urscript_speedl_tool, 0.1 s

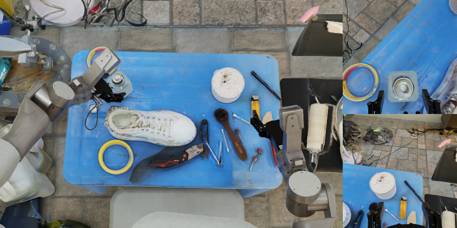R 253 1072 268, -12 55 83, 99 0 14, 70. L -168 1199 382, 45 81 38, 65 0 -76, 70. Camera 1281, 0 97 24, 100 0 0

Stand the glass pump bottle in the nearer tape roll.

speedl(in_tool([0.000, 0.000, 0.000, 0.00, 0.00, 0.00]), a=5) # right
rq_move(0) # right
speedl(in_tool([-0.001, -0.010, 0.058, 0.00, 0.00, 0.00]), a=5) # left
rq_move(15) # left
